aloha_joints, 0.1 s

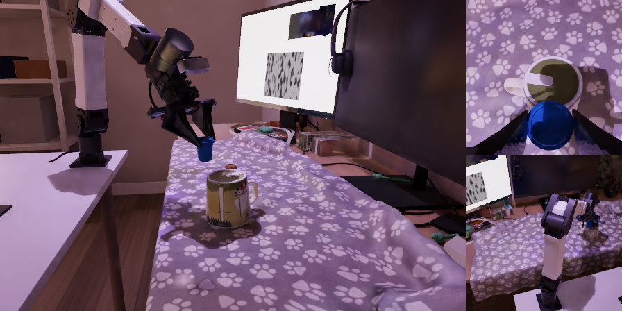R joints -48 96 66 -15 -2 3, 311 -336 157, 47 -50 -72, -76 -65 -5, 37. Camera 279 -948 295, 14 95 -27, 99 -14 0
[-0.839, 1.674, 1.151, -0.263, -0.030, 0.060, 0.42]

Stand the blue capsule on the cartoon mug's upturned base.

[-0.843, 1.718, 1.202, -0.269, -0.030, 0.060, 0.27]
